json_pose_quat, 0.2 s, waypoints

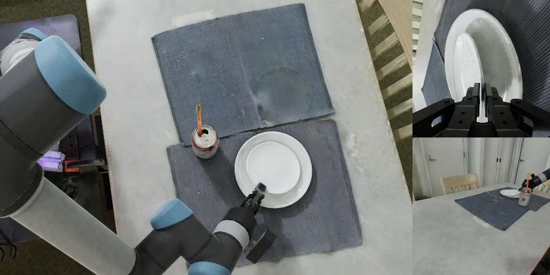R 586 -284 58, 55 56 -62, -44 -44 -79, 5. Camera 439 -363 1132, 4 21 -98, 98 -18 0
{"arm": {"position": [0.586, -0.284, 0.058], "rotation": [0.405, -0.831, 0.343, -0.165], "gripper": 0.005}}

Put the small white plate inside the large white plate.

{"arm": {"position": [0.586, -0.286, 0.048], "rotation": [0.407, -0.830, 0.341, -0.168], "gripper": 0.000}}
